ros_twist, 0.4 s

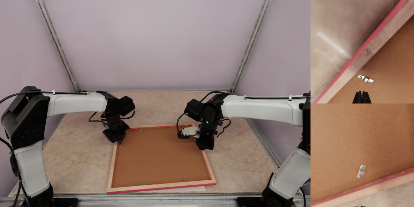R 206 -197 83, 0 0 -100, 95 -31 0, 0. L 260 178 56, -1 0 -100, 70 -72 0, 0. Camera -174 3 649, 77 0 -64, 0 -100 -1

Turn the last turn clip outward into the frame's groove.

right_twist: {linear: {x: -0.001, y: -0.001, z: -0.018}, angular: {x: 0.01, y: 0.01, z: -0.01}}
right_gripper: {position: 0.000}
left_twist: {linear: {x: -0.001, y: 0.000, z: 0.000}, angular: {x: 0.00, y: 0.00, z: 0.00}}
left_gripper: {position: 0.000}
